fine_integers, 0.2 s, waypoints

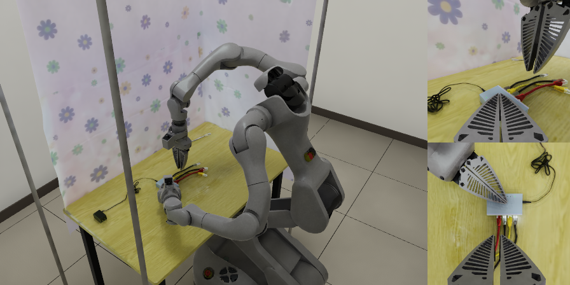R 401 109 92, -1 3 -100, 100 -6 -1, 9. L 417 198 39, 69 -63 -36, -67 -74 0, 0. Camera -584 1223 1241, 48 -67 -56, -82 -58 0
40061,10931,9192,-22635,-21377,-276,943,41709,19812,3850,21419,-8313,14802,0

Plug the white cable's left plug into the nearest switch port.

40248,10629,9299,-22732,-21435,-247,864,41319,19912,2995,21598,-8331,14565,0
